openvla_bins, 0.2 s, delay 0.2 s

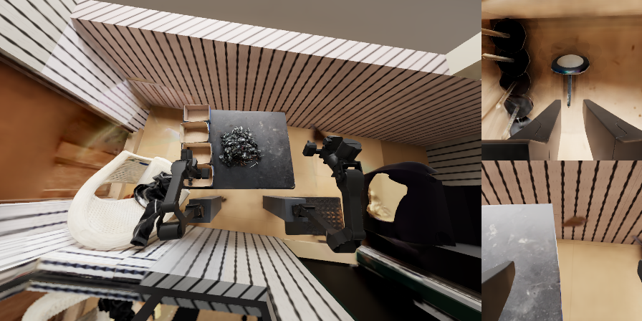R 381 -88 667, -1 -62 79, 100 4 4, 86. L -275 94 834, -4 26 97, 100 1 4, 15. Camera 904, 4 -22 -97

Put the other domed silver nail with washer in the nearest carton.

128 128 128 128 128 128 255 128 126 120 128 128 128 60
